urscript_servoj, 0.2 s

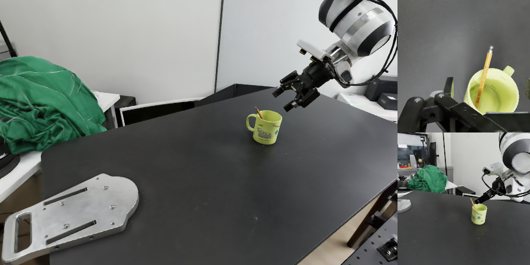R joints -20 28 -17 -114 61 115 38, 549 -206 157, 34 62 -70, 90 -43 6, 88. Camera 130 381 474, 69 -46 -55, -53 -84 3
servoj([-0.3524, 0.4862, -0.2993, -1.9834, 1.0612, 2.0062, 0.6547])
rq_move(0)

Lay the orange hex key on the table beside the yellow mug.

servoj([-0.3588, 0.4894, -0.2973, -2.0028, 1.1377, 2.0080, 0.7377])
